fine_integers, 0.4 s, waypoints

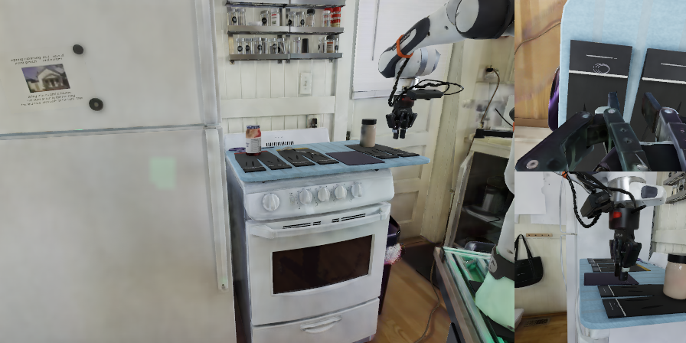R 565 212 125, -1 2 -100, -65 76 2, 28. Camera -641 331 311, 88 37 -28, 38 -92 -4
56465,21241,12516,10832,-29461,-285,2798

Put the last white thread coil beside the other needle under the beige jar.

54729,35701,12379,17093,-26269,18,3499
